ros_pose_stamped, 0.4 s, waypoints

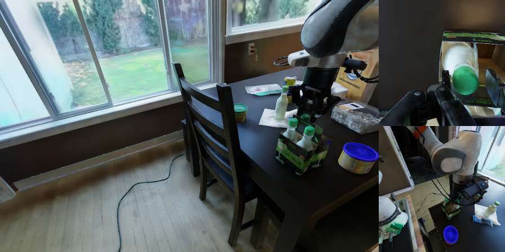R 415 -157 164, 1 0 -100, -100 0 -1, 42. Camera 105 394 494, 77 -33 -54, -44 -89 -8
pose: {position: {x: 0.4148, y: -0.1568, z: 0.1638}, orientation: {x: -0.709, y: 0.705, z: -0.004, w: 0.001}}
gripper: {position: 0.0418}

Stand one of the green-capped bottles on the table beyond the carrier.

pose: {position: {x: 0.4191, y: -0.1590, z: 0.1591}, orientation: {x: -0.708, y: 0.706, z: -0.003, w: 0.000}}
